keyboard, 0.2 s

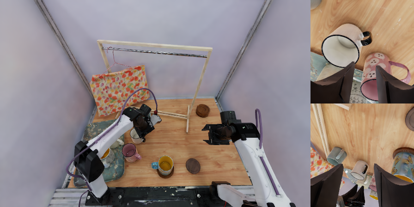R 262 630 312, -6 92 39, -2 39 -92, 51. L -98 703 363, 21 96 20, 49 8 -87, 36. Camera 873, -2 75 66, 100 3 0

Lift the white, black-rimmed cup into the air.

L> a18 f1 w20 e1 l1
